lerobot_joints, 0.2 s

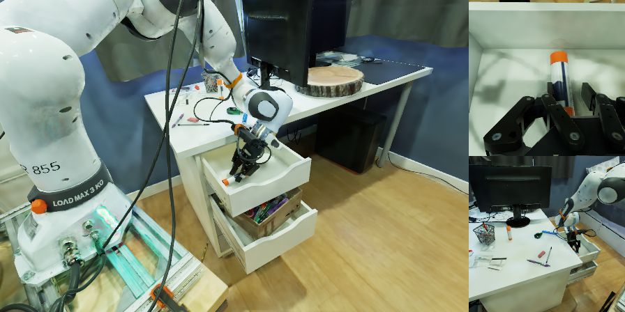R joints 16 65 -23 -93 34 109 -6, 441 -3 -125, -62 23 -75, 35 94 -1, 45. Camera -33 -487 432, 58 59 -57, 66 -74 -9
{"j1.pos": 15.7, "j2.pos": 65.0, "j3.pos": -22.6, "j4.pos": -93.4, "j5.pos": 33.9, "j6.pos": 108.9, "j7.pos": -5.7, "grip.pos": 51}

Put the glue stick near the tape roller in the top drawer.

{"j1.pos": 15.9, "j2.pos": 64.5, "j3.pos": -22.7, "j4.pos": -93.7, "j5.pos": 33.8, "j6.pos": 109.0, "j7.pos": -5.8, "grip.pos": 50}
